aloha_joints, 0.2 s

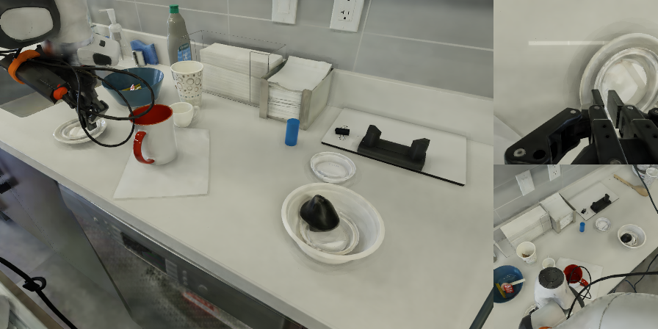R joints 10 1 15 -153 32 158 -4, 389 205 47, 0 25 -97, -2 97 25, 13. Camera 84 -421 396, 66 41 -63, 52 -85 0
[0.178, 0.012, 0.270, -2.670, 0.564, 2.750, -0.064, 0.15]

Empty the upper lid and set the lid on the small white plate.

[0.161, -0.137, 0.253, -2.672, 0.492, 2.595, 0.009, 0.20]
